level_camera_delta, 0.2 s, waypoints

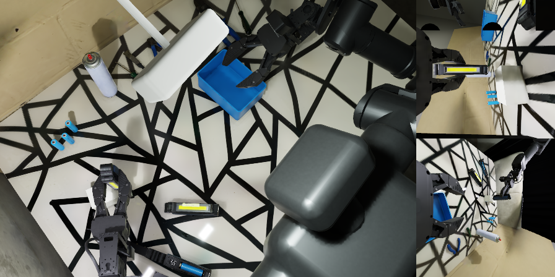R 66 972 472, -72 57 -40, -49 -1 87, 70. L -247 1004 200, -10 26 96, -99 1 -10, 36. Camera 1201, 0 96 29, 100 0 0

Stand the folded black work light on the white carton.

R500500500500500500501 L458509483500493501494
